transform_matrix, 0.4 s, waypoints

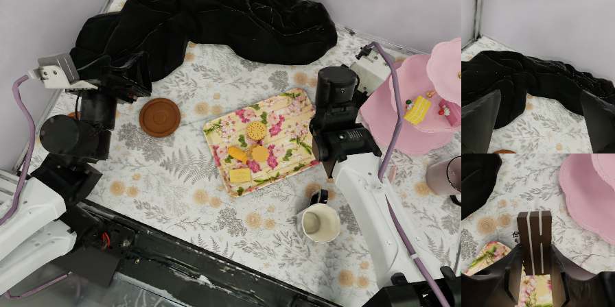R 496 -132 146, 84 -20 -50, -24 -97 -1, 27. L 351 299 258, 96 26 10, 20 -90 39, 86. Camera 153 2 765, 19 8 -98, 36 -93 0
right matrix: 0.483 -0.237 0.843 0.496 -0.123 -0.971 -0.203 -0.132 0.867 -0.005 -0.498 0.146; gripper: 0.027
left matrix: -0.191 0.200 0.961 0.351 0.349 -0.901 0.258 0.299 0.917 0.385 0.102 0.258; gripper: 0.086

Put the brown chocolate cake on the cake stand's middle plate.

right matrix: 0.388 -0.585 0.712 0.510 -0.262 -0.811 -0.523 -0.171 0.883 0.016 -0.468 0.169; gripper: 0.000
left matrix: -0.192 0.200 0.961 0.351 0.350 -0.901 0.257 0.299 0.917 0.385 0.103 0.258
